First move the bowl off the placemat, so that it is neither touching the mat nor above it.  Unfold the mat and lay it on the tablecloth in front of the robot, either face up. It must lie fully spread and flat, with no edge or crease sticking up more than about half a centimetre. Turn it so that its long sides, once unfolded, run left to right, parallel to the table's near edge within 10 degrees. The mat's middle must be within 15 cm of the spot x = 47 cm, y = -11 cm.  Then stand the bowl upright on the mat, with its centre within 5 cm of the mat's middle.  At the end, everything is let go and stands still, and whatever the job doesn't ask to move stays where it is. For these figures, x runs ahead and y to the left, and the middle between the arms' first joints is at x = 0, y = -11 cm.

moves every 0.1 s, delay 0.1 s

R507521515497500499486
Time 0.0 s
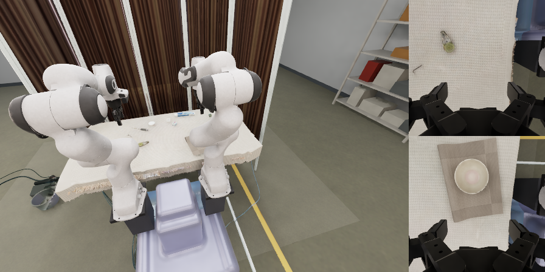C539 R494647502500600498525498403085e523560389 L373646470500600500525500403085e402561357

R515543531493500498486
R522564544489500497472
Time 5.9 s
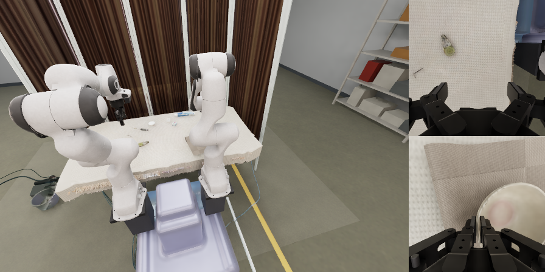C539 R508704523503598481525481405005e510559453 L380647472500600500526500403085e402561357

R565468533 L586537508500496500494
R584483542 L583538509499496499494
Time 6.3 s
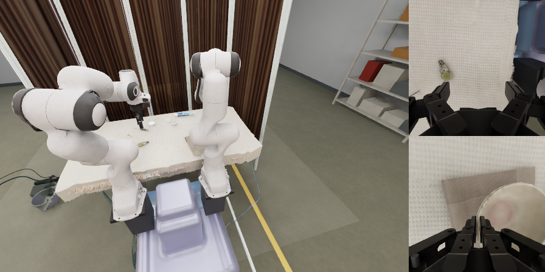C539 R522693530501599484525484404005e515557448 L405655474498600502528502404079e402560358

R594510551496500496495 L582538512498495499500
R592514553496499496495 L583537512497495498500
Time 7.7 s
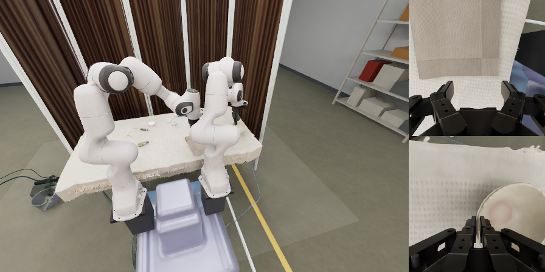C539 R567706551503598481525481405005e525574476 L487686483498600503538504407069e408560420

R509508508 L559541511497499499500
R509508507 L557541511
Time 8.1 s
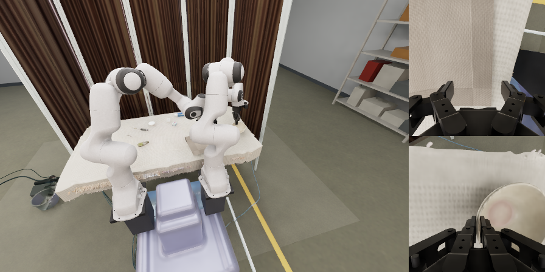C539 R569707553503598481525481405005e526576478 L503696485501600501538501408069e416570436

R501502502 L539532509
L524522508
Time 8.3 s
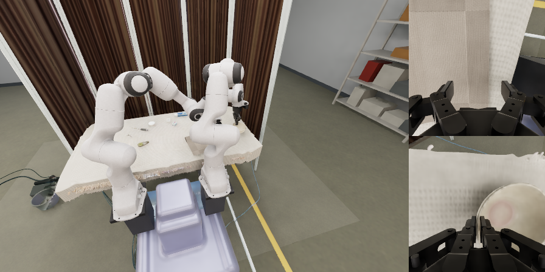C539 R570708554503598481525481405005e526577479 L511701486501600501538501407069e420575440

R499499498 L510513507
R499499498 L502506507
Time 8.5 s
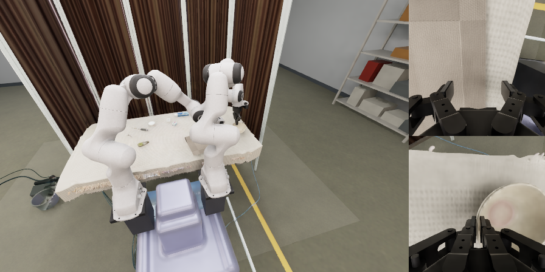C539 R570708554504598481525481405005e526577479 L515704486501600500538499407069e423579443

R499499498 L500503505
R499499498 L500503503
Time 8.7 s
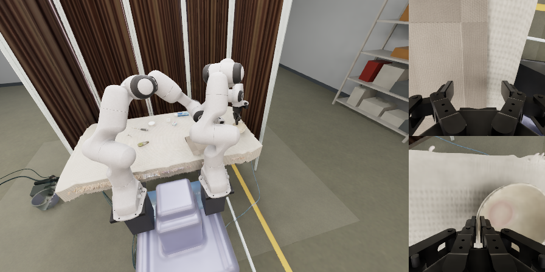C539 R570708554504598481525481405005e526577479 L515704487501600500538499408069e423579443

R499499498 L501504501
R499499498 L502505500
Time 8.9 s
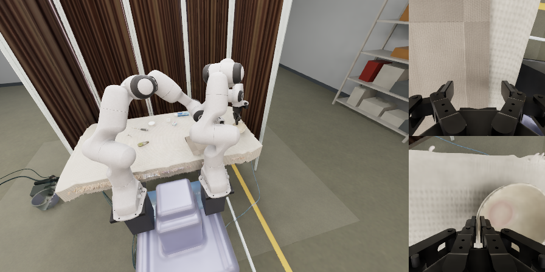C539 R570708554504598481525481405005e526577479 L514704488500600500539500408069e423579443

R499499498 L502505499
R499499498 L502504499
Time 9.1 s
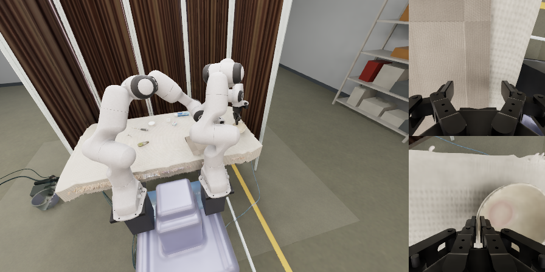C539 R570708554504598481525481405005e526577479 L515705488499600500539501408069e424580444

R499499498 L501502500
R499499498
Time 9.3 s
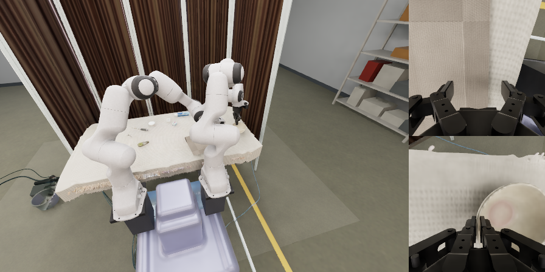C539 R570708554504598481525481405005e526577479 L515705487499600500539500408069e424580444

L500498501
L499498501
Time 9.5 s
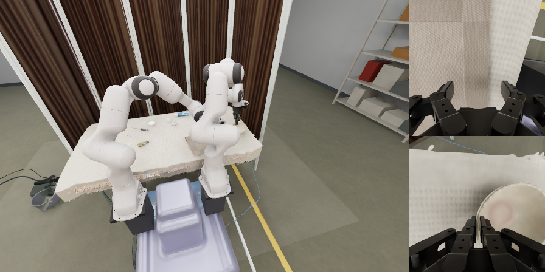C539 R570708554503598481525481405005e526577479 L515706487500600500539500408069e424581444

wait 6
L499511498
L500522497
L501530496
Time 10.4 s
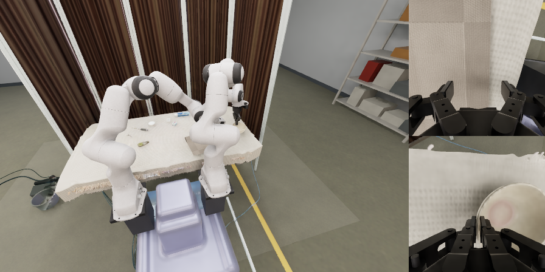C539 R570708554503598481525481405005e526577479 L515706488499600500539501408069e424581444

L503534495
L505530496
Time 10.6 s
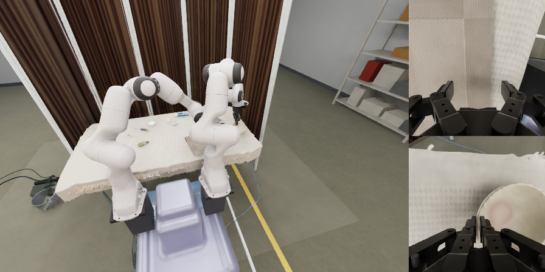C539 R570708554503598481525480405005e526577479 L514710488498600501538501408069e425582445

L505524498
L505516500
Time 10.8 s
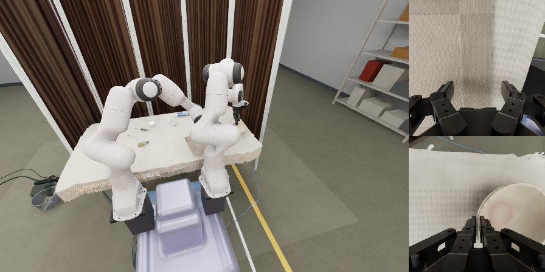C539 R570708554503598481525480405005e526577479 L514714487498600500538501408069e427584446

L506510502
L506506502
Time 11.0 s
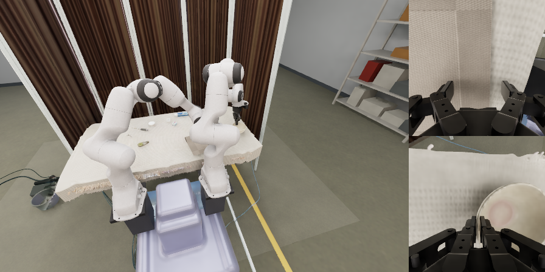C539 R570708553503598481525480405005e526577479 L514716486498600500538501408069e427585447

L507504502
L507504502500499498460
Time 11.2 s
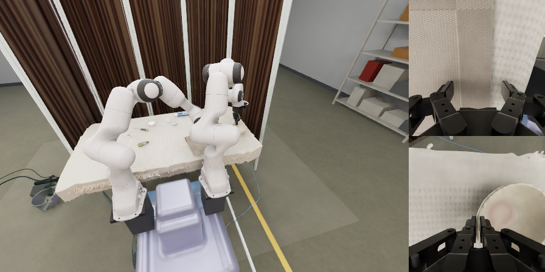C539 R570708553503598481525480405005e526577479 L514717486498600500538501408069e427585447

L506504501500499498460
L506504501500499498460
